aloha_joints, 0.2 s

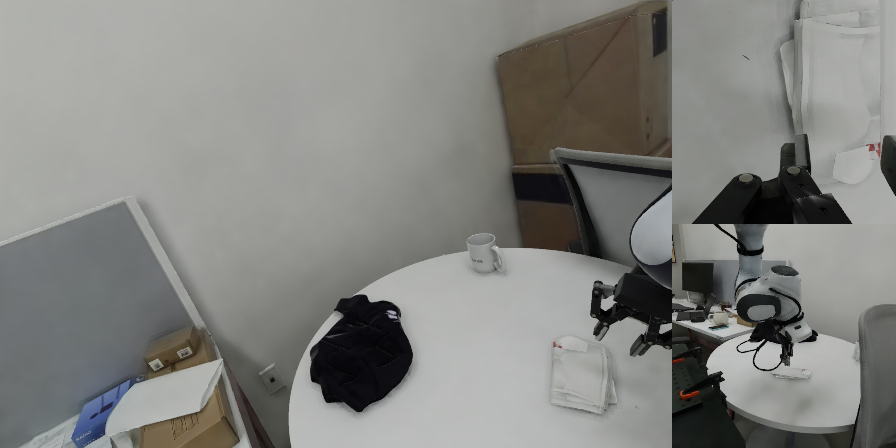R joints -61 39 35 -146 -9 188 28, 474 -101 99, 32 25 -91, 73 55 41, 40. Camera 96 314 596, 94 -10 -32, -20 -93 -32
[-1.056, 0.675, 0.603, -2.545, -0.156, 3.288, 0.490, 0.48]

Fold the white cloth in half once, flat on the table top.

[-1.008, 0.340, 0.666, -2.596, -0.077, 3.005, 0.613, 0.47]
